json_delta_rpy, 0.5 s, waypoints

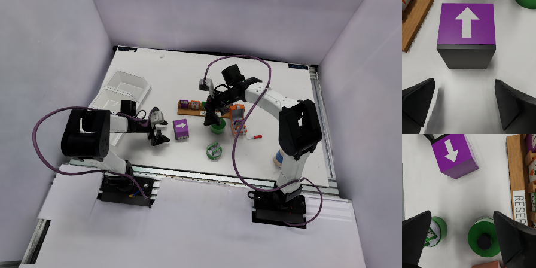R 300 16 120, -13 77 -63, 96 -5 -26, 83. L 251 188 37, 29 -88 -39, -95 -31 -1, 82. Camera -198 5 891, 47 3 -88, 11 -99 2

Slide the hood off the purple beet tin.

{"right": {"position": {"x": -17.9, "y": 67.7, "z": -25.7}, "rotation": {"roll": 12.4, "pitch": -16.2, "yaw": 17.1}}, "left": {"position": {"x": -3.5, "y": -6.8, "z": -1.1}, "rotation": {"roll": -1.0, "pitch": 0.3, "yaw": -1.1}, "grip": 1.00}}
